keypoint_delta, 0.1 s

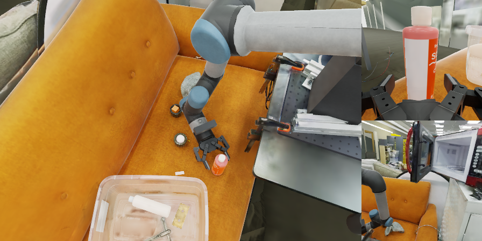R 150 1036 314, 42 14 -90, -91 -2 -42, 80. Camera 1102, 0 90 44, 100 0 0

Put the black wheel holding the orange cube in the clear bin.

R494487511503500502495500498
